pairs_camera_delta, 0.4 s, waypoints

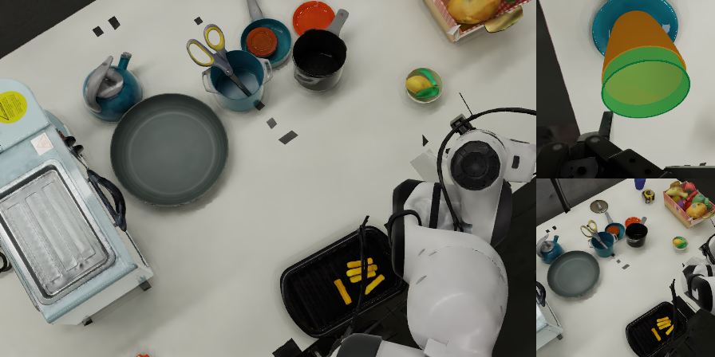R 415 -61 1191, 36 -13 92, -59 -80 11, 87. Camera 1281, 0 -23 -97

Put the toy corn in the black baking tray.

position x=-33 y=-76 z=+11 rotation rx=+3.1 ry=-21.5 rz=+38.7 grip=+1
